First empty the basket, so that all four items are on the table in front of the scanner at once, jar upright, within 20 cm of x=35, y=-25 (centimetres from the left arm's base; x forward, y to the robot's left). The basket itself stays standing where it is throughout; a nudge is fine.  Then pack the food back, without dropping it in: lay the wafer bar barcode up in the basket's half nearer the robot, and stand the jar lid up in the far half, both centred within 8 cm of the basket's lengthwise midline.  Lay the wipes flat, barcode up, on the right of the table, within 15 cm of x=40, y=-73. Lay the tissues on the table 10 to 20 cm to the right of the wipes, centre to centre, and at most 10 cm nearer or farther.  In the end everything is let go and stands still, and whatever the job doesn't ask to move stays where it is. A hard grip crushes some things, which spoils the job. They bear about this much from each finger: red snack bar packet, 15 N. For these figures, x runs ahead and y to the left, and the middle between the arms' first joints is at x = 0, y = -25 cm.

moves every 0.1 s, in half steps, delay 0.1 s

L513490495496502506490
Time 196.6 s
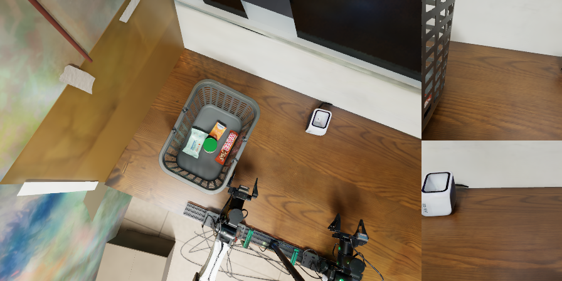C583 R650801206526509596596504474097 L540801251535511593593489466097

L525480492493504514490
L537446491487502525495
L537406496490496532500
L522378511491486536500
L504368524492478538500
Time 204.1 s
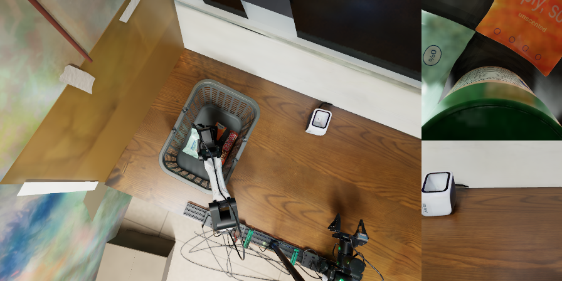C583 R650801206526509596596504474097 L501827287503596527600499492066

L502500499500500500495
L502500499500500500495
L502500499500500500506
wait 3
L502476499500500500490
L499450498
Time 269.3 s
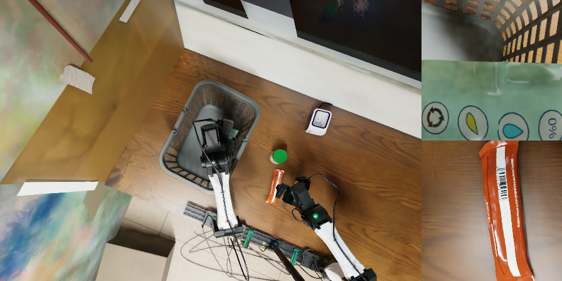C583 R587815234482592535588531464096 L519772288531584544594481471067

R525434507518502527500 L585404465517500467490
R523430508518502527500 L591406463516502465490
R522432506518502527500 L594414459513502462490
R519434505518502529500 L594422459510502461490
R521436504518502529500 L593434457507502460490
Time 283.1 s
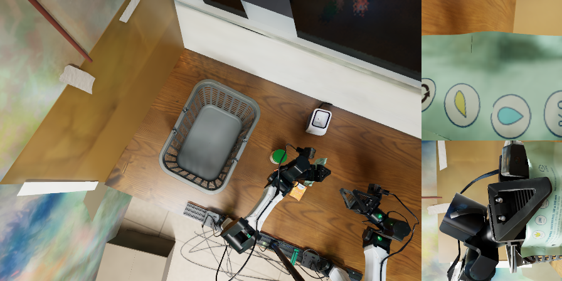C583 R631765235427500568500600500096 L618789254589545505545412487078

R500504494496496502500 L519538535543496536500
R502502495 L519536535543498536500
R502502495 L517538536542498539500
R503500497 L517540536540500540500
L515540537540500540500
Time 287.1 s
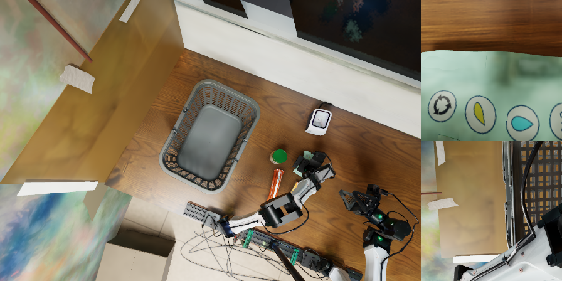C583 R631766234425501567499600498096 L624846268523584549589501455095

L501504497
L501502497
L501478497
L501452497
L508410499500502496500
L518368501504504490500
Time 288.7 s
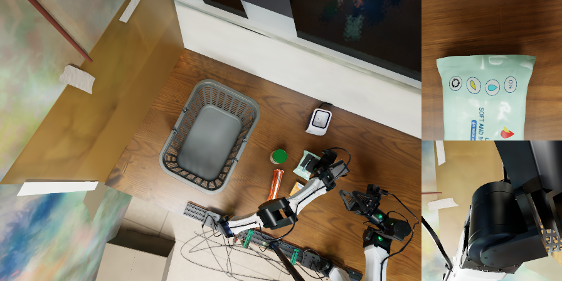C583 R631766234425501567499600498096 L625827265518592536585504447096

L505498517491500495500
L508492518493500494500
L506494519492500497500
L505498517492500497500
L508498518494500496500
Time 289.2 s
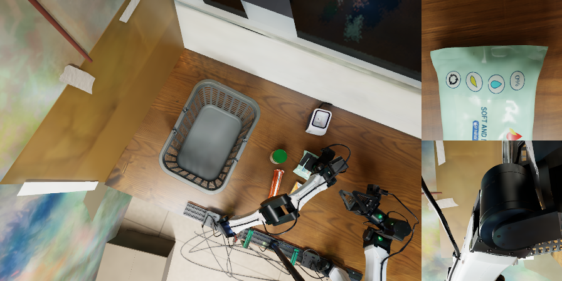C583 R631766234425501567499600498096 L625831265515594530584504446096

L505494517495498493500
L507488517497498493500
L505482517499498492500
L507480517501498491500
L504482516501496491500
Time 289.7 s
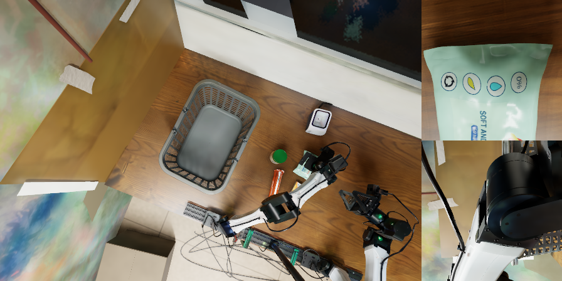C583 R631766234425501567499600498096 L625833265514595527583504445096

L504482516501496493500
L506482515501496493500
L506484510501498493500
L503490503
L503494501
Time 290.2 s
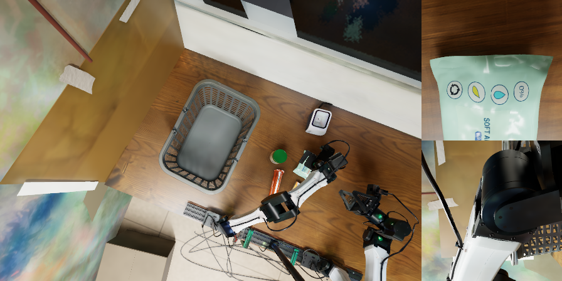C583 R631766234425501567499600498096 L625831267516595527584501446096

L503494501
L501494502
L500494500
L500494500
L500496500
L498496501
L500496500
L499496498
L498496501
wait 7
L499506498500498500500
L498518501
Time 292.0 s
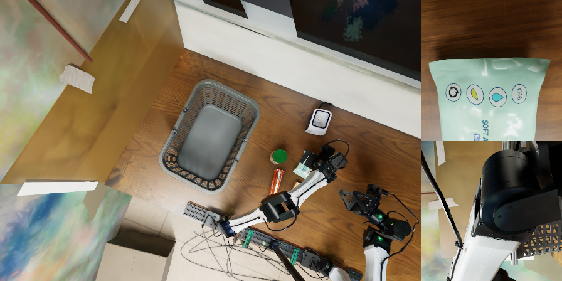C583 R631766234425501567499600498096 L626831268517595528584501446096

L496538500499494503500
L491554499499492503500
L491548499498494505500
L488552498497496508500
L491554499499496507500
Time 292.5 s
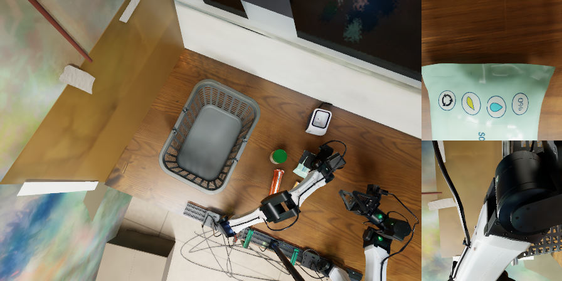C583 R631766234425501567499600498096 L626834268519594529586499448096

L491562499499498507500
L485566495497498510500
L486564497496498510500
L485562495496498510500
L488564496496498510500
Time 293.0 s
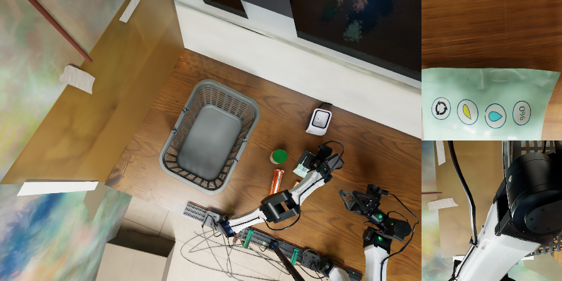C583 R631766234425501567499600498096 L627837268521593530586497449096

L485570495496498512500
L485572495496498512500
L482570494495500513495
L482564494495500513495
L484560493495500513492
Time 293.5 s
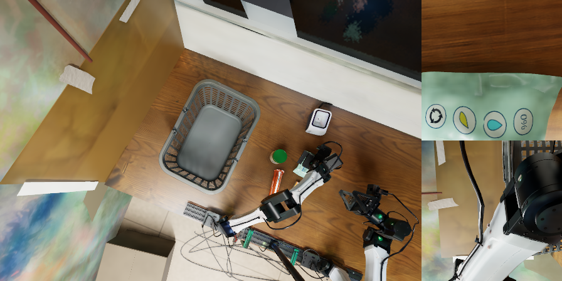C583 R631766234425501567499600498096 L627839268521593530586497449092

L485556495496500512492
L485556495496500512492
L485556495496500512492
L484550493496500512492
L490530497499500507492
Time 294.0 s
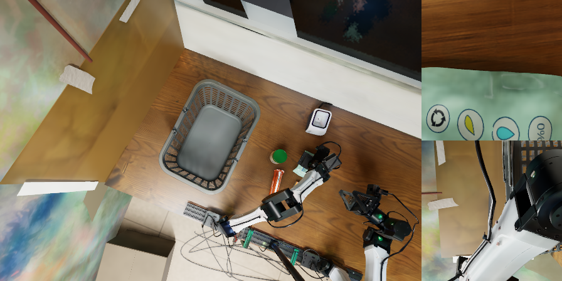C583 R631766234425501567499600498096 L625845268517594528586499449077

L496508502502500504492
L501498502503500501492
L501498502500500500492
L502498499500500500492
L503498501500500500492
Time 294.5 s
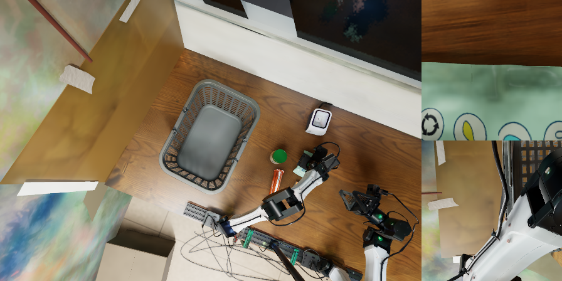C583 R631766234425501567499600498096 L625847268516595528586501450066

L503498501500500500492
L503496501500500500495
L503496501500500500506
L503496501
L503496501
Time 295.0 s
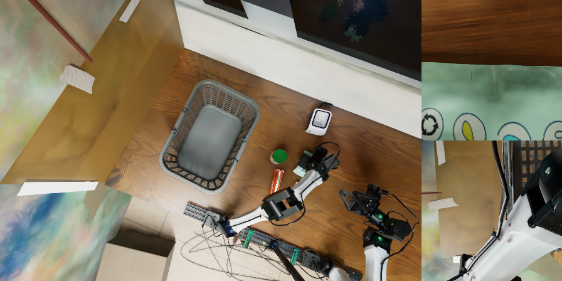C583 R631766234425501567499600498096 L625847268515595528586501450066

L503496501
L503496501
L503496501
L503496501
L503496501
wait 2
R498500501 L502472499501500497490
L502448499
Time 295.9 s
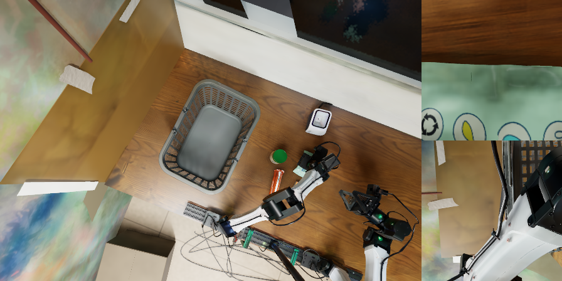C583 R631766234425501567499600498096 L624846268515595528586501450065

R496500502 L504420498499500492490
R494500502 L509394501499498483490
R494500500 L511378500497498477490
R492500501 L514360497493496462490
R491500504 L514356492488492449490
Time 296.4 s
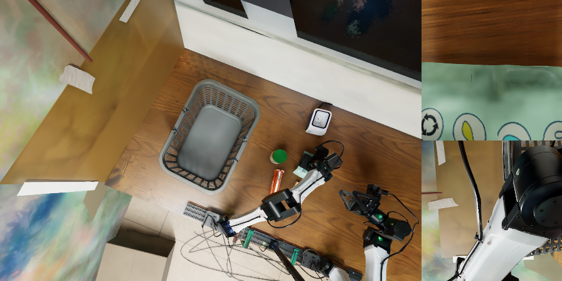C583 R631766234425501567499600498096 L623836267516596525587499450065

R491502504 L508366482481492443490
R489502505 L499388470475492445490
R488502507 L496408463472494447490
R486502508 L496416458470496448490
R486502508 L496414458472496447490
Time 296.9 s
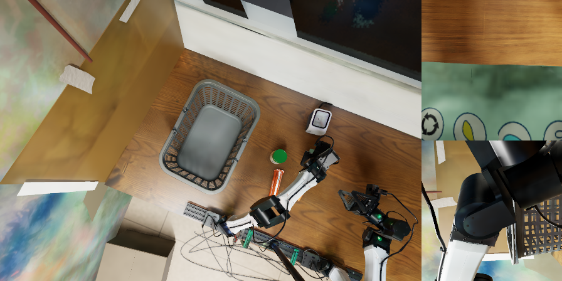C583 R629766234425501566499600498096 L624817267544588519585467459065

R486502508 L495408457471498445490
R486502508 L492408456471498445490
R484502509 L492410454471500445490
R484504509 L492412454471500445490
R484504509 L489414453471502445490
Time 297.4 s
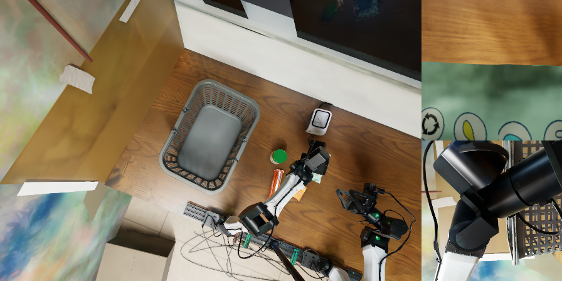C583 R627765235425501566499600498096 L623802264570571513570436468065

R485504511 L486416450470502448490
R485504511 L483416449468504448490
R484504509 L481414449468506448490
R486504508 L479416448468506448490
R486504508 L476418447467508451490
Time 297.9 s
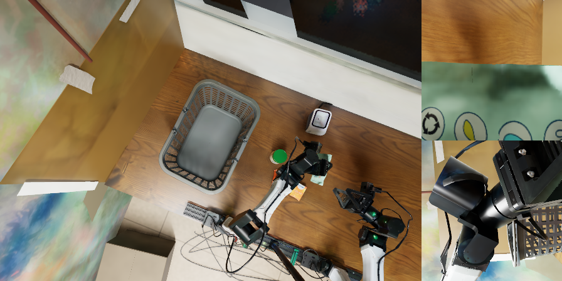C583 R624765236425501566499600497096 L622788261589544509545413479065

R486504508 L473420444468510453490
R490504506 L476442453474512468490
R492504506 L476450453473512472490
R492504506 L478452457478512472490
R492504506 L476452458478512472490
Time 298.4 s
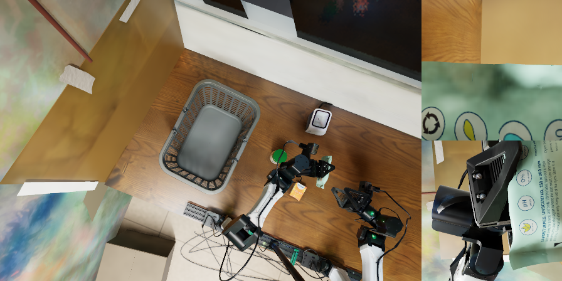C583 R623765237425501566499600497096 L620777257598521504521403490065

R492504506 L476458462483510479490
R493504505 L477464466484510483490
R493504503 L478468468488510486490
R493504503 L479470470490510487490
R493504503 L479472470492510486490
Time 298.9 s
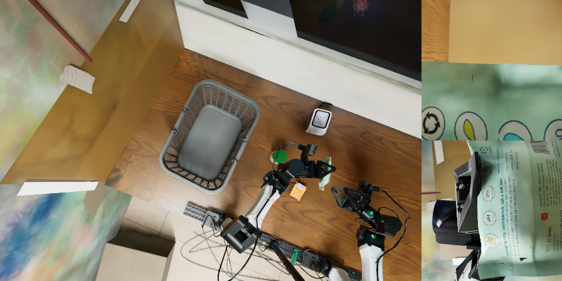C583 R622765237425501566499600497096 L619771255599510501510401498065

R494504502 L479472470492508486490
R497504503 L479472470493508488490
R496504502 L480476472494508490490
R498504501 L480480473497508493490
L481488475498508496490
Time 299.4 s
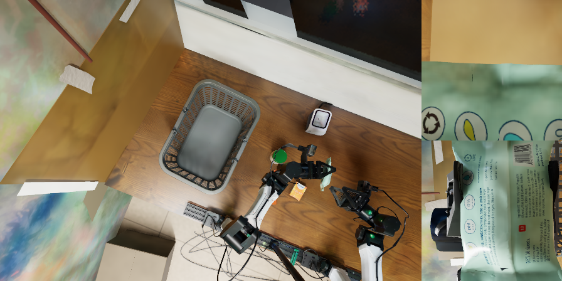C583 R622765238426501567500600498096 L618768254600504500504400502065

L484488476501508497490
L484488476501508497490
L484488476503506497490
L485490480501506497490
L493494488
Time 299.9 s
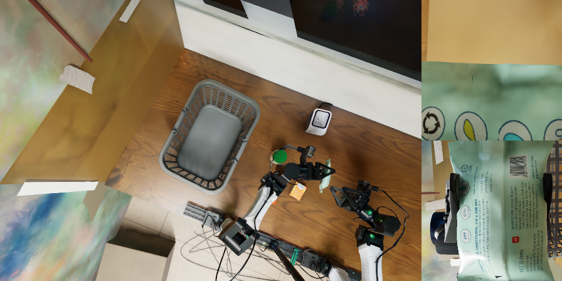C583 R622765238426501567500600498096 L617767252600503498503400502065

L498500494
hold
hold
hold
hold
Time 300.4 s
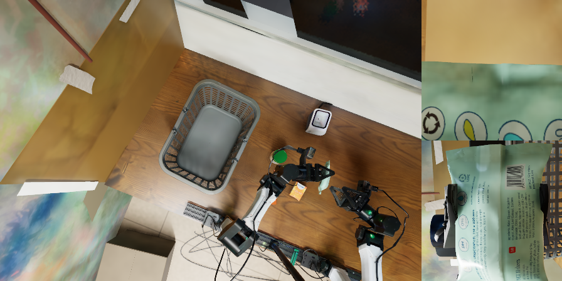C583 R622766238426501567500600498096 L616767251600502497502400502065

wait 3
R485502506498500501495
R472502511500500500495
R459502517
R462502522
R466502523
R479502522502508499500
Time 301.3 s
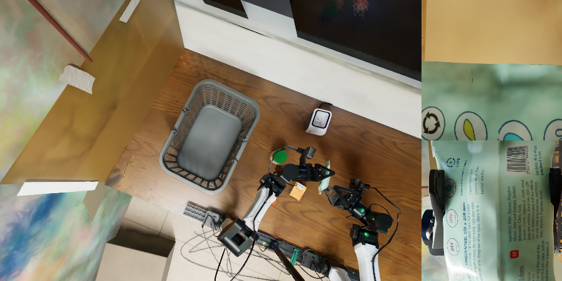C583 R613766239424501565500600498092 L616767251600502497502400502065

R485502521502508499500
R489502522500506500500
R491502519
R491502519
R491500519
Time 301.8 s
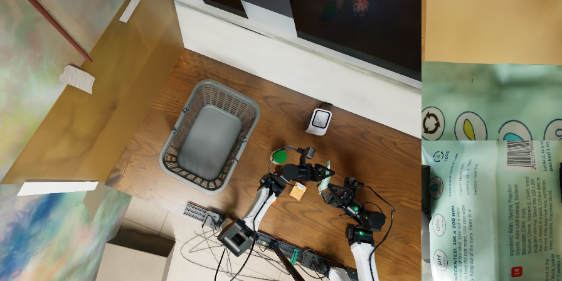C583 R608766241425502566500600497092 L616767251600502497502400502065

R491498519
R492496518
R498494516504504498495
R502492514504504498495
R503492514504502498492
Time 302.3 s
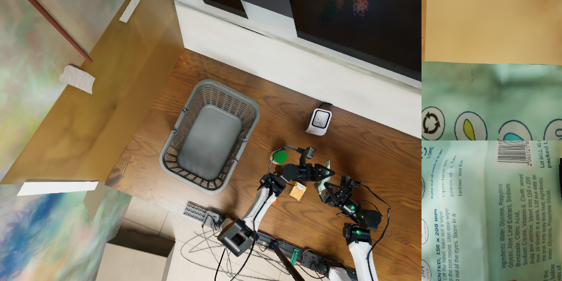C583 R606767242425502566500600497087 L616767251600502497502400502065

R503492512504502498492
R503492512504502498492
R503492512504502498492
R503490512504502498492
R503492507502502499492
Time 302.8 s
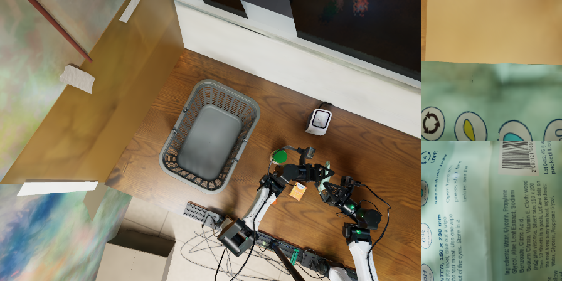C583 R606767242425502566500600497073 L616767251600502497502400502065

R502490506503502501492
R504490505503502501492
R503492503502502499492
R503494503500502500492
R503494503500502500495 L501498497
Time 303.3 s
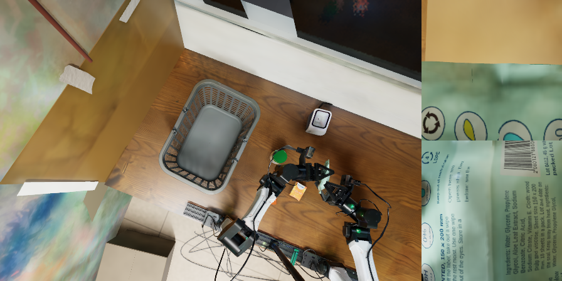C583 R606767243425502566501600498069 L616767252600502498502400503065

R503494501501502502495 L501498497
R503494501501502502506 L500498496
R503496501 L501498497
R501496502 L501498497
R501496502 L501498497
R501496502
R503496501
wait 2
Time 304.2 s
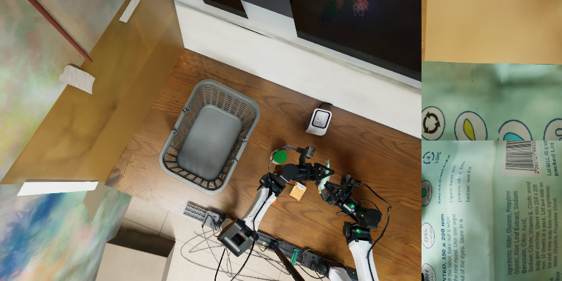C583 R606767243425502566501600498068 L616767252600502498502400502065

hold
hold
hold
R500500500498500501490 L501500497500500500525
L499502498500500500525
L500500500500498500516
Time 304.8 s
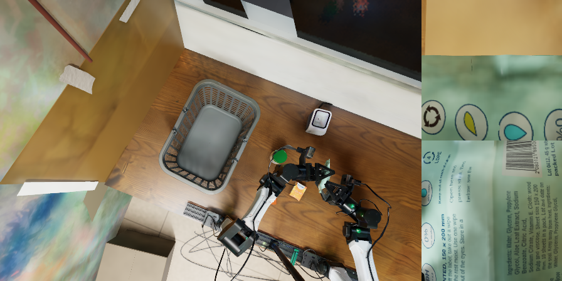C583 R607766244427501569499600497068 L616766251600502496502400501089

R494506492503494497490 L499502507
R492508490502492495490 L499502509
R492508490502492495490 L499500509
R492508492500494496490 L487502512
R495506493 L474502515
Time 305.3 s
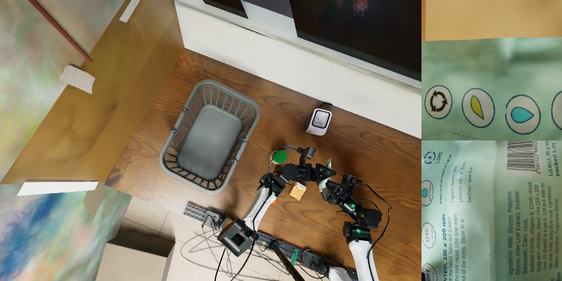C583 R607766244427501568499600498067 L616766251600502495502400501089

R503518497499498492490 L451502522
R509530501496502484490 L432504530
R520548507495508472490 L425516529502500506500
R532554510497510462490 L427526523506502508500
R540550514502512452490 L438546517517502519500
